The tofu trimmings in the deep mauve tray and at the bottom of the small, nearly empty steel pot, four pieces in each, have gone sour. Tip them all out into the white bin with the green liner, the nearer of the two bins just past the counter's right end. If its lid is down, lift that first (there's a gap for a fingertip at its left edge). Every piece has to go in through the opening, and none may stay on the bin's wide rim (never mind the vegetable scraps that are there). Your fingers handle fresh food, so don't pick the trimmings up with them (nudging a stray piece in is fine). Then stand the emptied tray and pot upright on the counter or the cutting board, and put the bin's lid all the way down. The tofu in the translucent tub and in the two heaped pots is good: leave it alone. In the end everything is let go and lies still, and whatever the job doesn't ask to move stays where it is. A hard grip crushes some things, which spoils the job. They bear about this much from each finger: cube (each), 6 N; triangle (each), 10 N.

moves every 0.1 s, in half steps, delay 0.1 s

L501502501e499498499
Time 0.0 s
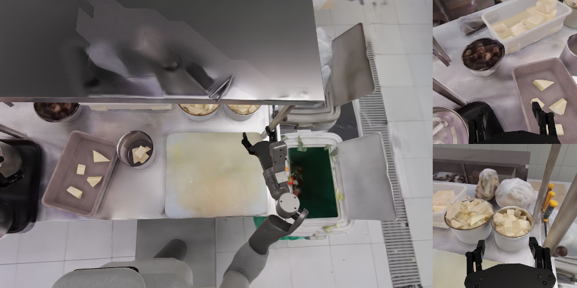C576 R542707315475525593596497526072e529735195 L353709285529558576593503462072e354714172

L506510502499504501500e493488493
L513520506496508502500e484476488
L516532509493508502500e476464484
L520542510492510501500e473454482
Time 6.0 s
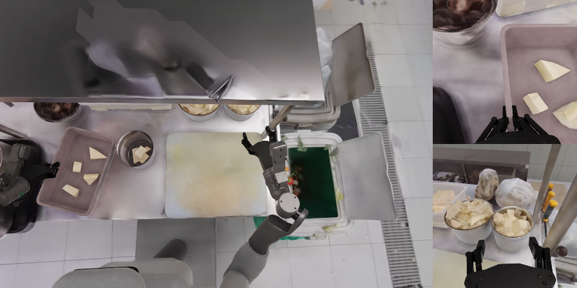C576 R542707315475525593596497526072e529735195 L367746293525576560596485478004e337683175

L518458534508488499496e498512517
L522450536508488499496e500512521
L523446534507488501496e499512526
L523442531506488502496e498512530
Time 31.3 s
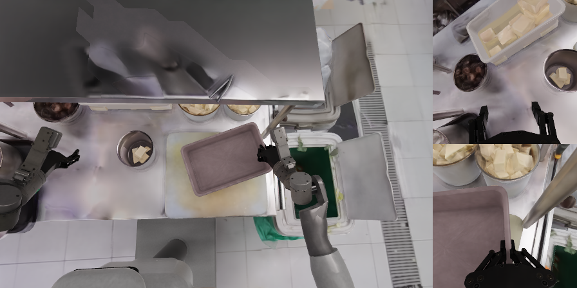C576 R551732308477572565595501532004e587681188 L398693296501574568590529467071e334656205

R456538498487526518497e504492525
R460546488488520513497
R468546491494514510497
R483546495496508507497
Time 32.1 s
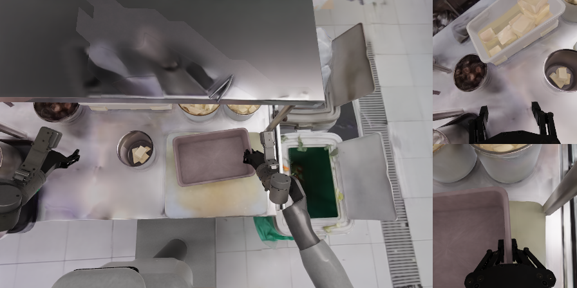C576 R543747307480576562598513515020e587682193 L398693296501574568590529467071e334656205

R500502500500502503507
R499480499500500503538
R499460499499500501537
R499444501500500500525
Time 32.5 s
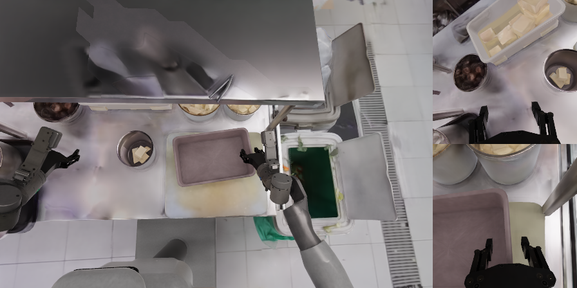C576 R543745307480576562598514515056e588682192 L398693296501574568590529467071e334656205

R499436501501500501507
R500460500
R499488501
R497504497
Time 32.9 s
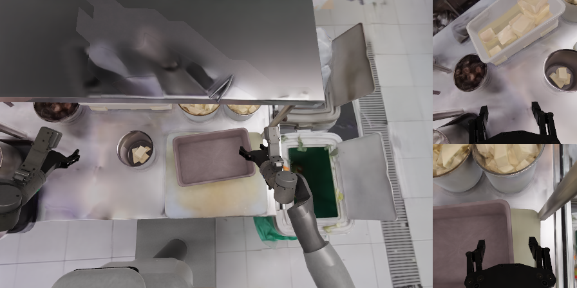C576 R543735307480575563598514515072e588681192 L398693296501574568590529467071e334656205

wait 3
Re500500500
R497500503501498501500e497508500
R493498507504496501500e496518499
R491498513507494504500e493528499
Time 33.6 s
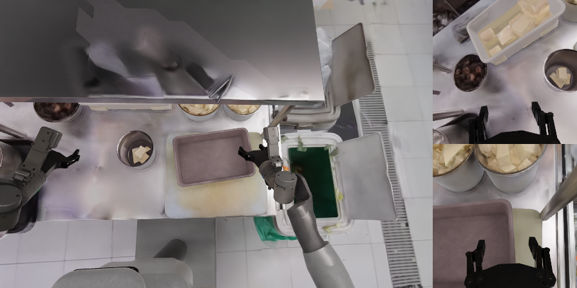C576 R542735307479575563598514516072e587682192 L398693296501574568590529467071e334656205

R487498518507492507500e489536501
R481500521509492508500e486544504
R472498523512488508500e482550508
R460500524512484508500e478556513
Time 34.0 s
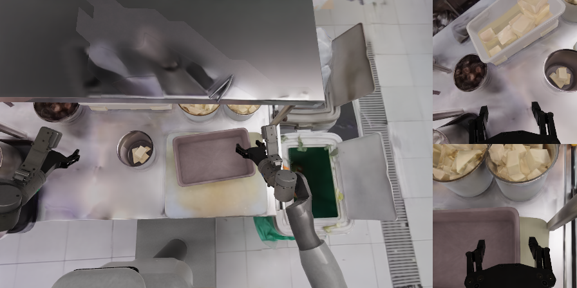C576 R539735311471569566596517524072e585690192 L398693296501574568590529467071e334656205

R449500524510482506500e471560520
R436500527510480506500e468562527
R422498527510478509500e463562536
R411496525509474508500e457562542
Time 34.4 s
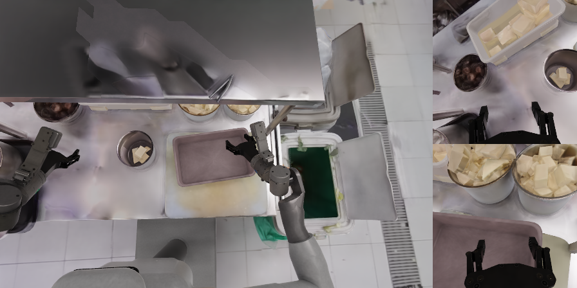C576 R529735315461564567591517537072e580700195 L398693296501574568590529467071e334656205

R399494523509470505500e452558551
R387488522509468505500e447554560
R379484519509468505500e443546564
R375478515509466502500e440538570
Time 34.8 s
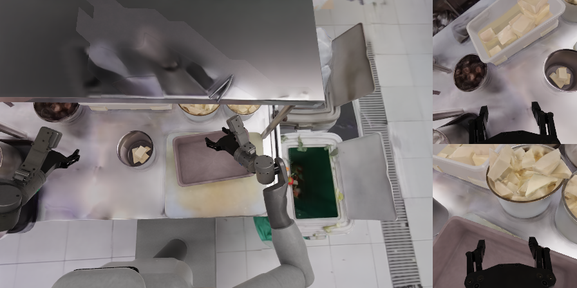C576 R506734319443557559579517559072e569713207 L398693296501574568590529467071e334656205

R372476509507466498500e438530573
R370470505508466497500e437520578
R374466498508466494500e437512575
R382464494508468491500e438504573
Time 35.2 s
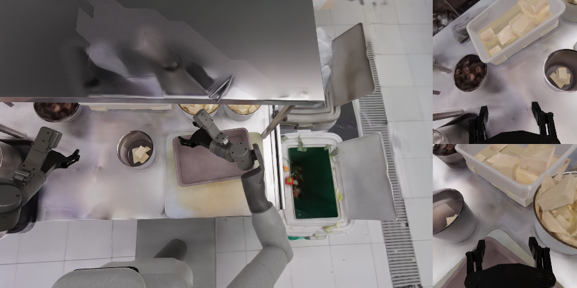C576 R483731321432556548564512576072e558719219 L398693296501574568590529467071e334656205

R388460491508470491500e440496570
R397462489508472491500e443490564
R410464487506474490500e447486557
R424468486506478490500e453484550
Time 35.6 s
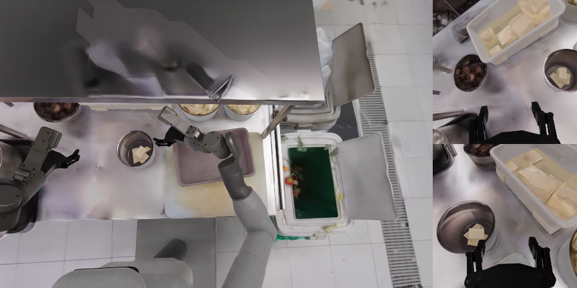C576 R459723318427559535545503589072e545718234 L398693296501574568590529467071e334656205

R436470488505484491500e460484539
R448478489504488493500e467486532
R463484491505490494500e477490523
R480492496503494497500e487494512
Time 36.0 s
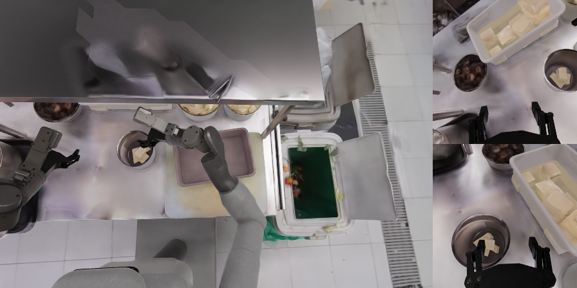C576 R447718315427562529534497594072e537715242 L398693296501574568590529467071e334656205

R493498499e495496506
hold
hold
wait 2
R488524511497496495466
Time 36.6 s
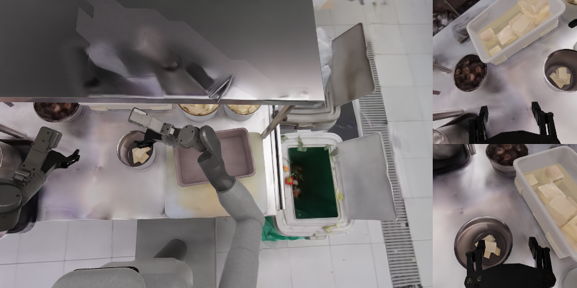C576 R445717315427563528532496595072e536715243 L398693296501574568590529467071e334656205

R473548521495492493466
R467560522488494487478
R470564519482496481494e476458543
R475544516486498485500e484460539
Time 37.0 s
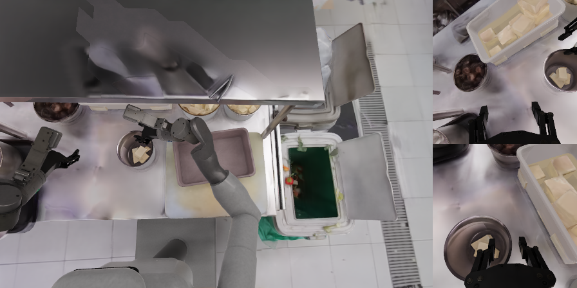C576 R440727318431569521528500596039e532712247 L398693296501574568590529467071e334656205

R491546513495500490500
R495556503497500495500
R497562497
R498558496
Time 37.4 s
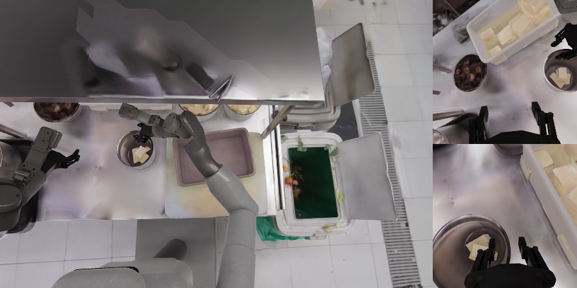C576 R438736320435574517528502596038e530709251 L398693296501574568590529467071e334656205

R500534497497500500462
R500514497497500500462e507498501
R499502499500500500475e509492505
R503502503501500499495
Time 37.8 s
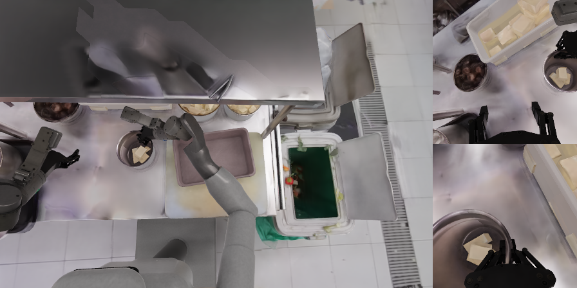C576 R437743320435574516528504596006e529710249 L398693296501574568590529467071e334656205

R503502500501500499495
R503502500500500500495
R501474501
R501448501
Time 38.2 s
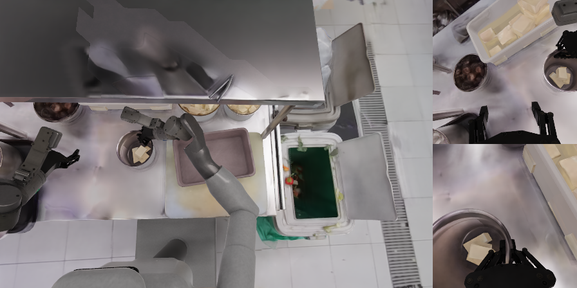C576 R438743320435574516528503596006e530710249 L398693296501574568590529467071e334656205

R501432499509500511495
R505434494515502522495
R518448486516504530495
R522452482518506534495
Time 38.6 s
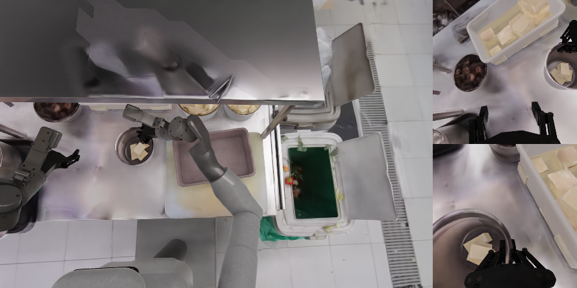C576 R440732320429567522529500596006e534712246 L398693296501574568590529467071e334656205

R530448476515510535495
R536442468511512536495
R539434465509510535495
R540436466506510532495
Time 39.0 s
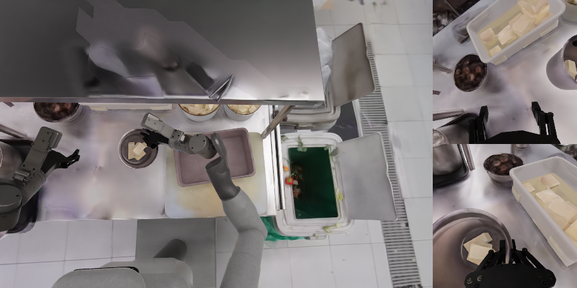C576 R446721315418546533537498593006e539722232 L398693296501574568590529467071e334656205

R523458480504506520495
R506484490502502507495
R498490496
R497488497
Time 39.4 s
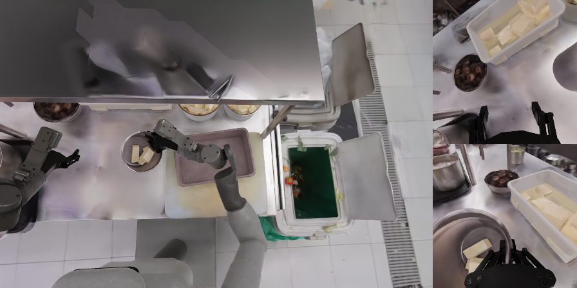C576 R451716312415536537541501591006e541726224 L398693296501574568590529467071e334656205

R497490497
R497490497
R497492500
R499494501
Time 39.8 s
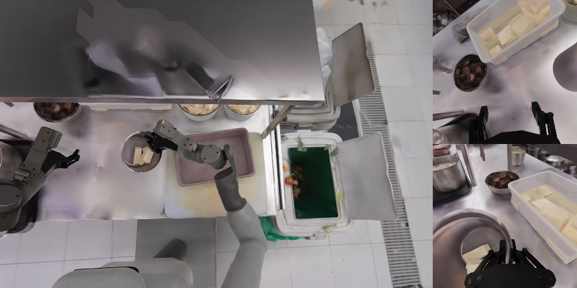C576 R450715312415536537540501591006e541726224 L398693296501574568590529467071e334656205

R500496500
hold
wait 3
R504498501500502500495e500502497
R519490509500508506495e501506487
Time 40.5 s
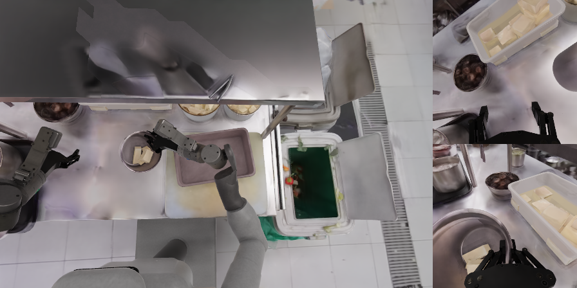C576 R450714312414535538540501591006e541726224 L398693296501574568590529467071e334656205

R545482519501516511495e500512473
R572478524500524516495e499518459
R598476528500530518495e500520446
R624478529500536518495e499520435
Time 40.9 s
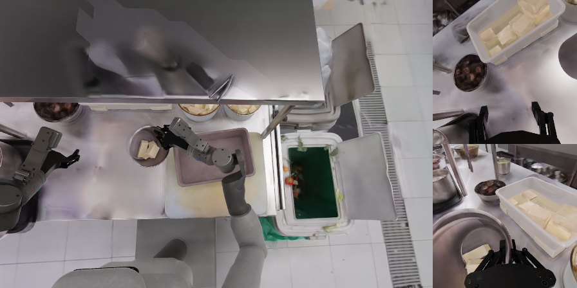C576 R461710316417528549552504585006e541728217 L398693296501574568590529467071e334656205

R652482525501544517495e498520424
R675486513501550517495e499518414
R693494500501552511495e499512408
R704500483500554506495e499506405
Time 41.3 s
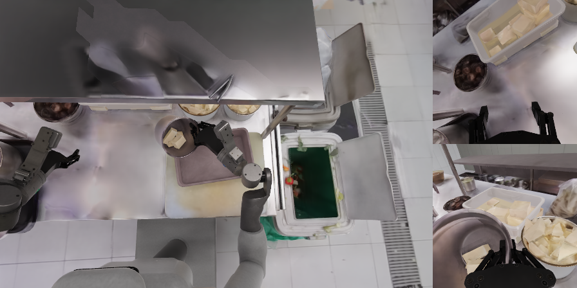C576 R494706320434518573575511565006e541732202 L398693296501574568590529467071e334656205

R708500465501554501495e498500402
R702500447500552497495e498492402
R692498435499550492495e499486408
R674492424501546487495e496482414
